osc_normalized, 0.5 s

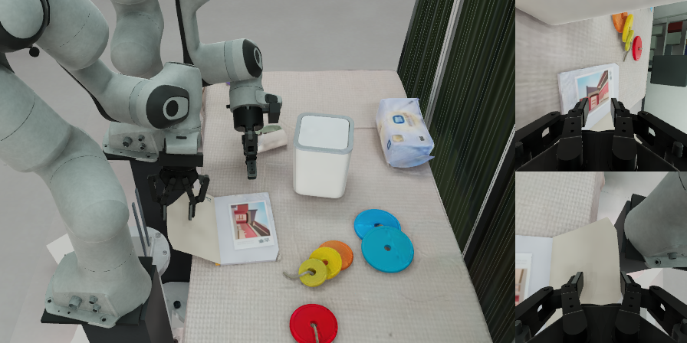R 119 -103 92, -6 -47 -88, -98 -16 15, 48. L 279 47 83, 10 -82 -56, 6 -56 83, 30. Camera 338 -904 1002, -3 72 -70, 100 4 -1

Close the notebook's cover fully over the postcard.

[0.219, 0.039, 0.175, -0.064, 0.098, 0.011, 0.19, 0.000, 0.310, 0.076, 0.064, -0.151, -0.310, -0.29]
